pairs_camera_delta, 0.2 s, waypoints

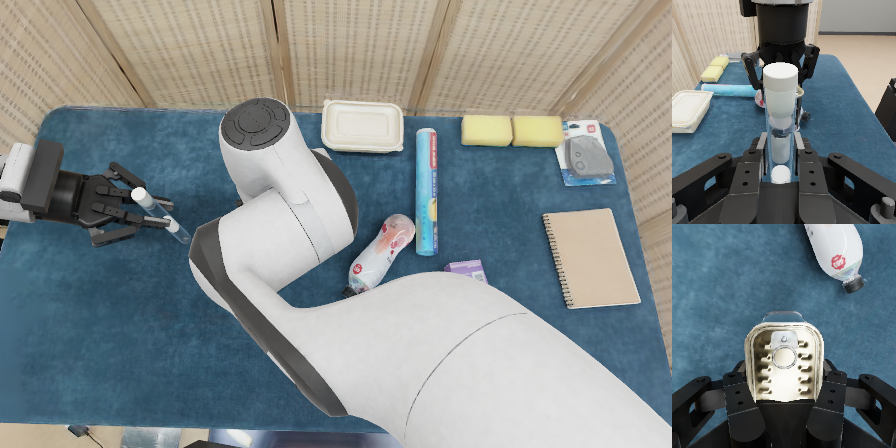R -86 12 712, -2 34 94, 39 87 -31, 51. L -277 -17 646, 90 17 41, -2 94 -35, 21. Camera 868, 1 -34 -94

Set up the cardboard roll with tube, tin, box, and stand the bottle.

R: position x=-98 y=-3 z=+6 rotation rx=-0.4 ry=+8.4 rz=+20.9 grip=-40 | L: position x=+0 y=+0 z=+0 rotation rx=+0.2 ry=+0.7 rz=-0.4 grip=-21
